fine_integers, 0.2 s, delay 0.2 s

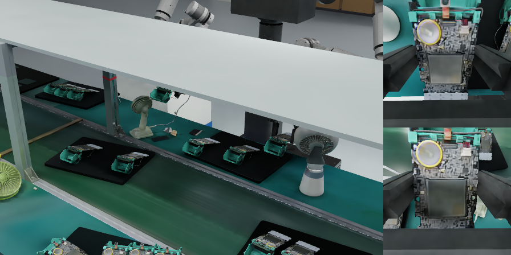R 419 -185 231, 66 -8 -75, 3 -99 13, 65. L 321 287 130, 21 0 -98, -1 -100 0, 65. Camera 1783 984 934, -71 -55 -43, -61 79 0
41889,-18481,23118,28391,1127,10622,6476,32127,28724,12973,31208,-140,3311,6460

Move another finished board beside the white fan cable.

33489,-13189,23667,29121,1509,9223,5410,31979,28678,12903,31207,-62,3254,5451
